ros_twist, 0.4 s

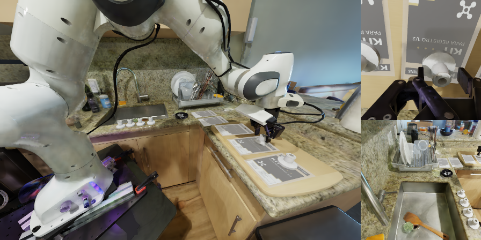R 602 -449 223, 18 -12 -98, 57 82 0, 52. Camera 41 -440 534, 66 60 -46, 66 -75 -2

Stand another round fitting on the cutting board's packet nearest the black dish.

twist: {linear: {x: 0.000, y: 0.001, z: 0.005}, angular: {x: -0.01, y: 0.02, z: 0.00}}
gripper: {position: 0.052}
